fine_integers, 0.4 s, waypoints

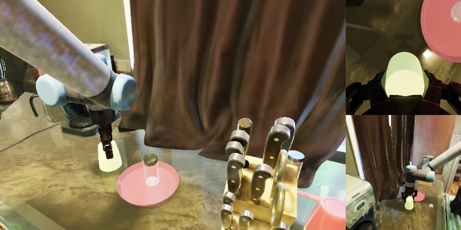R 397 194 77, 0 1 -100, -67 -74 0, 60. Camera 26 -289 460, 77 48 -42, 51 -86 -3
39692,19394,7651,-29267,11304,64,5974

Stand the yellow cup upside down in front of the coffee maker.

38931,22453,12223,-29241,11287,18,1954
